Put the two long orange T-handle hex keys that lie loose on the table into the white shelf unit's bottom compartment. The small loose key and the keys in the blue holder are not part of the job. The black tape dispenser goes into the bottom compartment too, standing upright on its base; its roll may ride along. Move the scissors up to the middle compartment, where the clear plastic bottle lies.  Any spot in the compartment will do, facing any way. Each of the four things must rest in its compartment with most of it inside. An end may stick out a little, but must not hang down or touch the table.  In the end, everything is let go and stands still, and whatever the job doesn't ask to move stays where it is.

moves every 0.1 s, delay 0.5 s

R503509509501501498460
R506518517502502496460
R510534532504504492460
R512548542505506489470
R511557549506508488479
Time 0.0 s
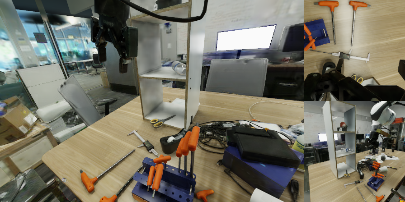C525 R471515333473596513425471560084e413424235

R511561551506508487489
R512561552506509487500
R514560552506509487500
R515559552506510487500
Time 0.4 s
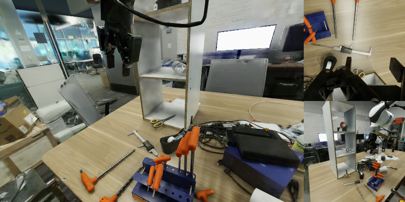C525 R475521340481597517425475561052e415424239

R516560552506510487500
R517560552505510486500
R518559553505509486500
R519559556505509486500
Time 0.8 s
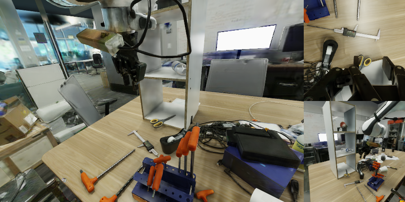C525 R480541358499597525427482566040e422425254

R520559557505510486500
R522560558505510485500
R522560559504510485500
R522558559504510484500
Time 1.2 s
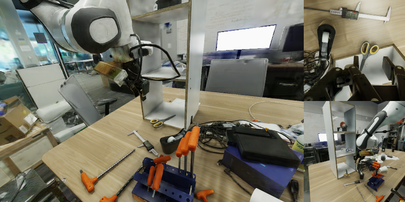C525 R485558373516594530431489572040e428431273

R523556559504509484500
R521546550504507485500
R519537541503506488500
R515522527503504492500
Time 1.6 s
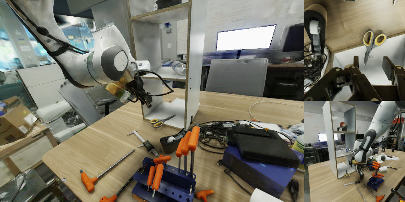C525 R489573386529590531437494578040e428442292

R512509516502502495500
R509501507502501497500
R506497502
R503497499
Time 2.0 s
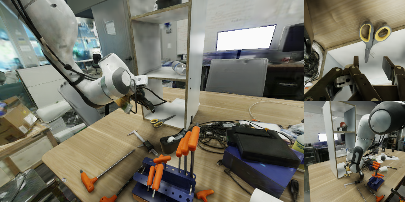C525 R493588400543585530443500582040e418459311

R500498498
R499500498
R498500498
R498501497
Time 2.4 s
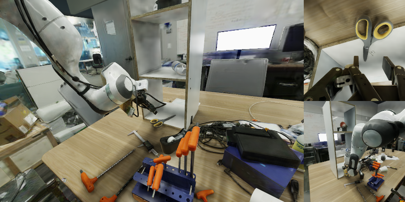C525 R496591404548582531444501583040e415467316

R499501497
R499501497
R500500497
hold
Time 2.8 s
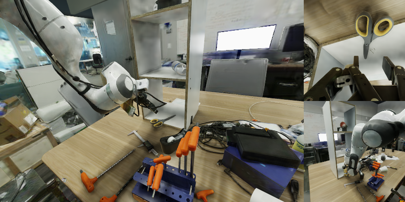C525 R496590405548582531445501583040e415467316

hold
hold
hold
hold
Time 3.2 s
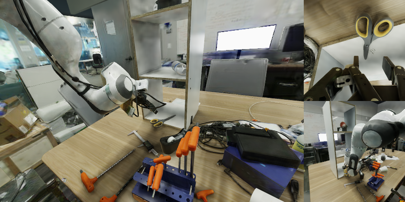C525 R495590404548582531445501583040e414467316

R505506505
R512514511
R521525519
R530536527500499501500
R536543532
R538546534499498501500
R534543533
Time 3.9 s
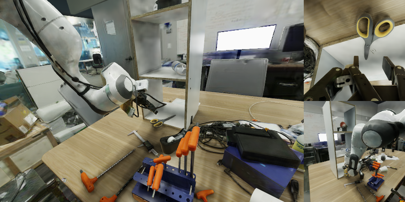C525 R496591404548582531445501583040e416469317

R529539530498498500500
R521535526498498500500
R516532523
R512528517
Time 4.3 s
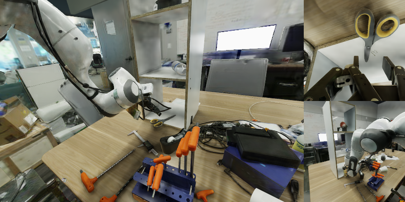C525 R503599410548582532445499583040e422477320

R509525513
R508521509
R506518506497500501500
R505513504497500501500
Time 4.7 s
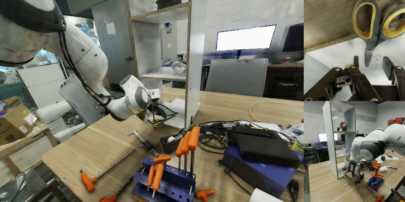C525 R510608416548581533444499583040e429488323

R504510503497500502500
R504508501497500502500
R504508500497500502500
R503508500497500501500
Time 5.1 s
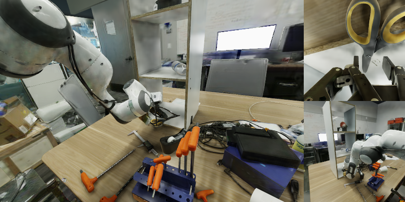C525 R511613419548581534443499582040e431494324

R502506500
R501505501
R500503501
hold
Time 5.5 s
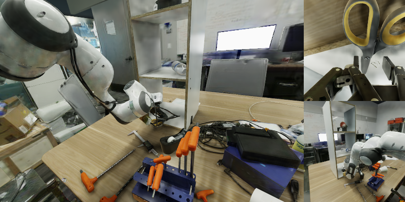C525 R512614419548581533443500582040e431496324

hold
hold
hold
hold
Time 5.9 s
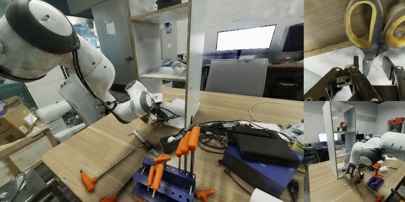C525 R512615419547582532443501582040e433497324

R500499499500500500460
R500499499500500500460
R500499499500500500463
R500499499500500500473
R500499499500500500481
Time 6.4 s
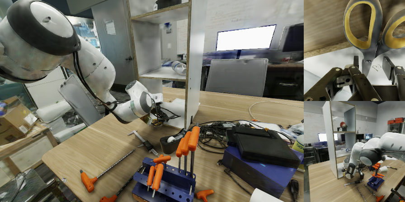C525 R512616420547582532443501582040e433497324

R500499499500500500481
R500499499500500500481
hold
hold
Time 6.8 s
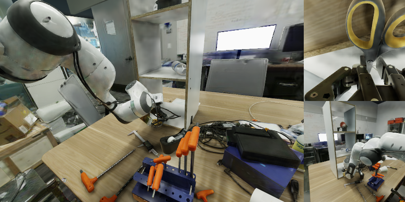C525 R512616420547582532443501582019e433497324

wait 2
R498490496
R495480494
R486470484
R476462474
R471463470
R470467469
R478476475
R486484482
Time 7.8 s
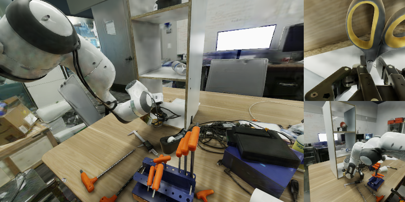C525 R512614419547582531443501582019e431494323

R494489489
R498491494
R499492497
R499491500
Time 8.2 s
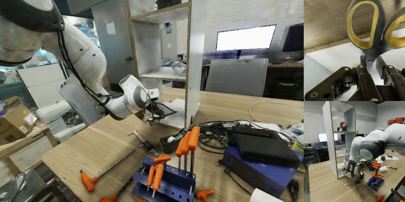C525 R506606413547583531443502582019e427485322

R499492500
R498494501
R499497501
hold
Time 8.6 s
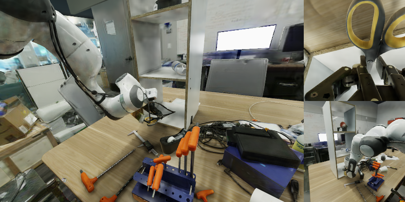C525 R504605410547583530443502582019e424481322

hold
hold
hold
R495491497500497500490
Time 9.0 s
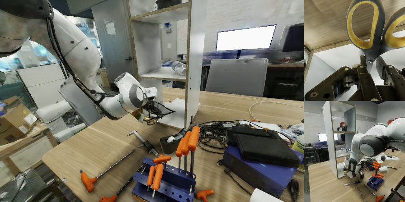C525 R504603410547582531443501582019e424480321

R489481493500493500490
R478463485499487501490
R469448477498482501490
R462437472498479501490
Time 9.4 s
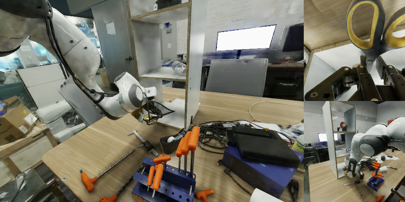C525 R504603410547582531443501582019e423479321

R457430468497478502490
R457427467497479502490
R459425468497480502490
R465422471498483502490
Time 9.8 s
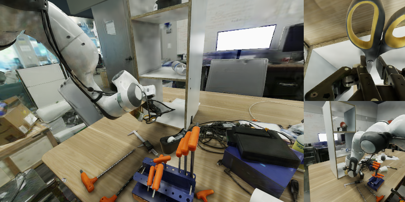C525 R501596408545581537437500577019e423472318

R471421473498485502490
R478419476496489501490
R483417478496492500490
R493417490496495499490
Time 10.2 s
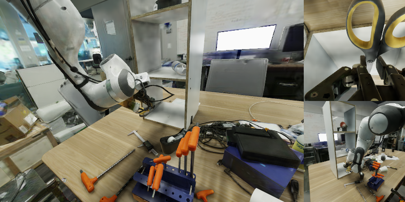C525 R490576402537582544423500564019e424453305

R500420501496496499490
R516440523497497499490
R531460542498498498490
R543483559498499498490
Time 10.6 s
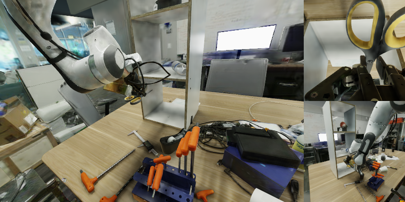C525 R481554397530582548417498555019e426437287

R550501570498499498490
R549511569498499498490
R545514566
R540513558
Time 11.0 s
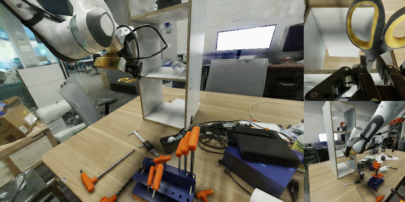C525 R480533399528583549415498553019e426431276

R536508552
R534505548
R533503546
R533504545
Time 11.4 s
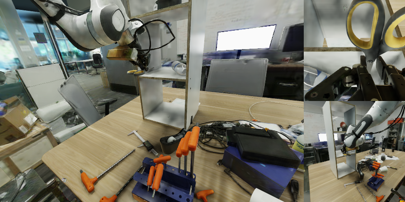C525 R490532415529582549415499552019e429437285

R533506544
R530511539
R527514534
R523517527
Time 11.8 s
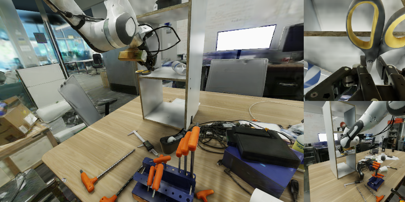C525 R497534427530582549415500552019e433445295

R519518523
R516516517
R514514514
R512510510
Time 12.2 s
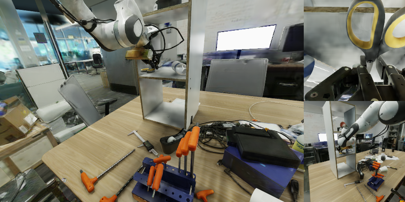C525 R503535436530582549415500552019e436452302

R511507507
R510505505
R510504504
R509502504
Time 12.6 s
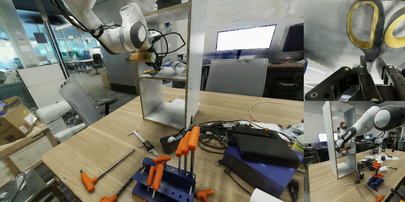C525 R505539441530582549415500552019e439458306

R506500504
R503499503
R500499502
hold
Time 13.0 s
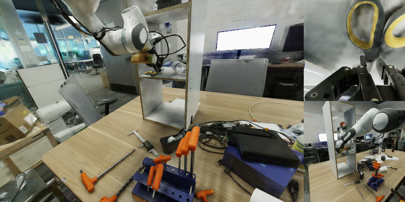C525 R506540441530583548415500552019e440460307

hold
hold
R499500498
R499500498
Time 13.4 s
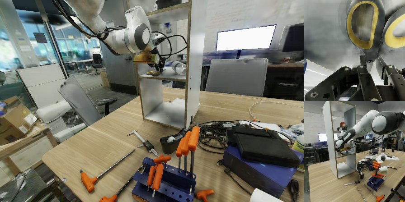C525 R508540442529583548414500552019e441461308

R499500498
R499500498
R499500498
R499500498
R499500498500501500517
R499500498500501500517
R499500498500501500517
R499500498500501500509
R499500498
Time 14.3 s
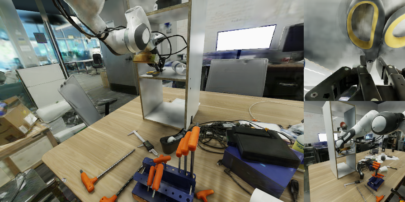C525 R508540443529583548414500552019e441462308

hold
hold
hold
hold
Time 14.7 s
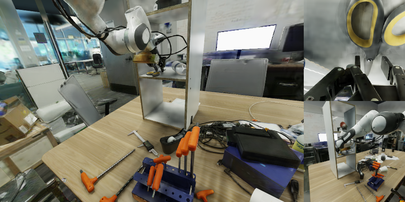C525 R508540443529583548414500552036e441462308

hold
hold
hold
hold
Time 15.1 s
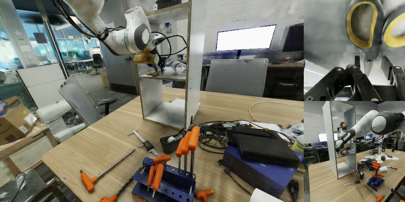C525 R508541442529583548415500552036e441462308

hold
hold
R497490496
R494480491
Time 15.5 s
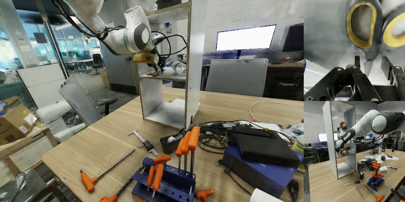C525 R508540442529583548415500552036e440460307

R485474477499499500500
R477472463497499501500
R468476446494499503500
R462479435493499504500
R457482426491499504500
R455483422490499505500
R453487420490499505500
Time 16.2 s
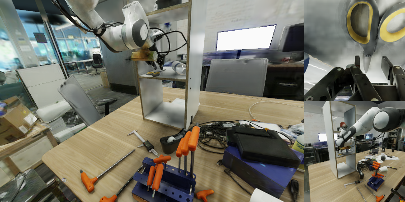C525 R506535439529583548415500552036e438455303

R453490421490499505500
R453503425490500504493
R454515430490500504493
R456530439490500503493
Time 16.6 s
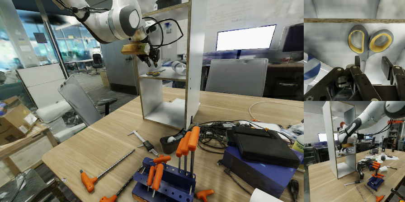C525 R495529422525587543415499552036e432442291

R459540447491500503500
R462545454492501503500
R464546460493501502500
R466545466495501502500
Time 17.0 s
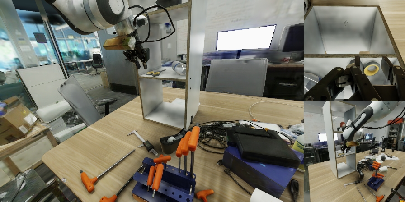C525 R481529401520591535415498552031e427432277

R466544469496500502500
R466544470496500502500
R467543471496500502500
R467544472496501502500
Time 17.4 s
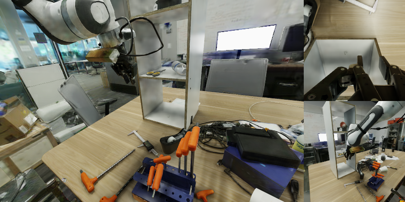C525 R468545384515596524415500553029e424428270

R468545474496501502500
R469547474496501502500
R470550475496501502500
R473551474496502503500
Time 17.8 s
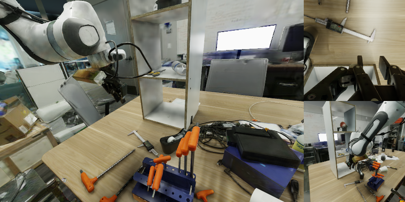C525 R456561370511598517416500554029e423428270

R475552473496503503500
R484551469496506504500
R491550466496509505500
R497551468497510504500
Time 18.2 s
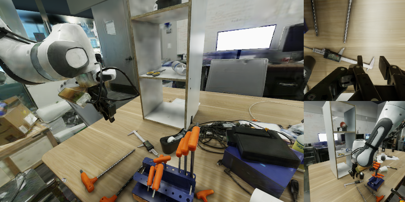C525 R445576356507599509417500556029e422429272

R501552472498509504500
R500546485499506502500
R498540496500503502500
R498527509
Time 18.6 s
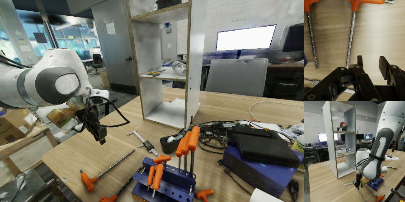C525 R438592341503600502420501561029e423432279

R500516516
R502508521503501500500
R504504523504501500500
R504503523503501500500
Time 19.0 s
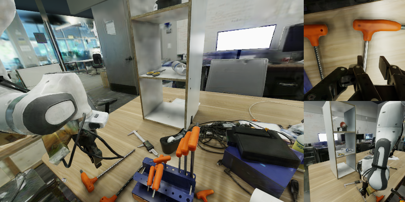C525 R437606328500600497425502566029e426438288

R503503522503500500500
R502504519
R502504512
R501504506
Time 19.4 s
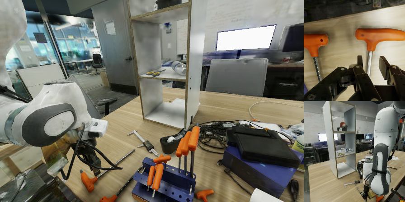C525 R436608327500600497425502567029e426440292

R501502501
hold
hold
R499498499
